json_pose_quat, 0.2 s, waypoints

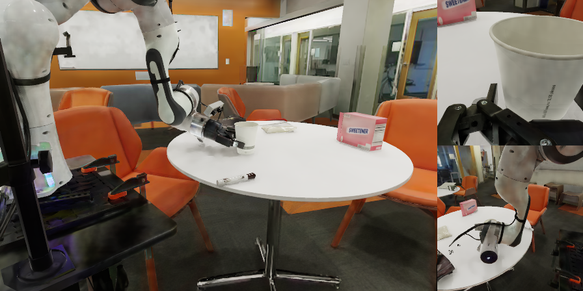R 646 -76 37, 48 -83 -27, -86 -50 0, 88. Camera -69 -721 328, 63 71 -30, 75 -66 0
{"arm": {"position": [0.646, -0.076, 0.037], "rotation": [0.302, 0.693, -0.396, 0.522], "gripper": 0.088}}

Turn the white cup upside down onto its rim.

{"arm": {"position": [0.648, -0.076, 0.037], "rotation": [0.301, 0.692, -0.397, 0.522]}}
